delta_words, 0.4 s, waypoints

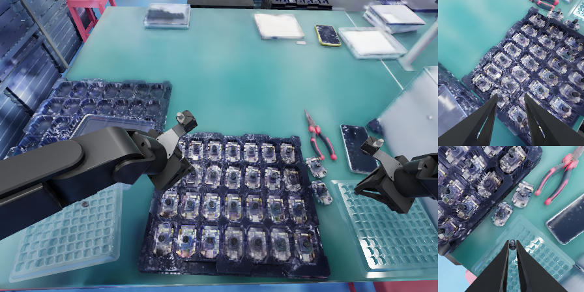R 338 437 181, -24 94 25, 73 0 69, 12. L -67 399 223, 44 81 39, 63 3 -78, 46. Camera 518, 2 83 56, 100 -3 0

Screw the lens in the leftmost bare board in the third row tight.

R left 78 up 1 away 34 ccw 16 close 7 L left 70 down 3 near 49 tipnear 1 ccw 16 tipright 2 open 1
